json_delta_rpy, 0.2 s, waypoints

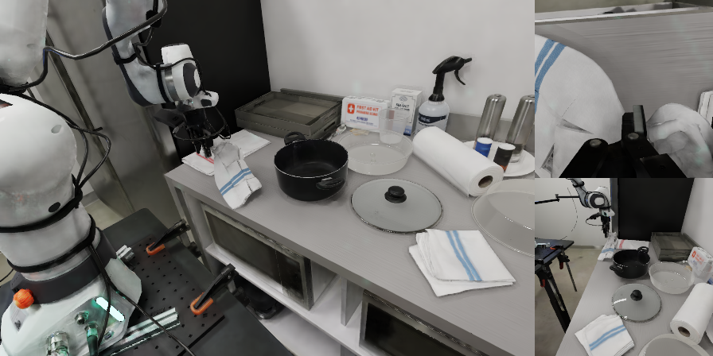R 445 358 142, -1 1 -100, -3 100 1, 47. Camera 48 -474 605, 51 65 -56, 72 -68 -13

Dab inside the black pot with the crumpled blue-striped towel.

{"arm": {"position": {"x": 8.9, "y": 24.7, "z": -31.1}, "rotation": {"roll": -0.6, "pitch": -0.5, "yaw": -0.1}, "grip": 0.09}}
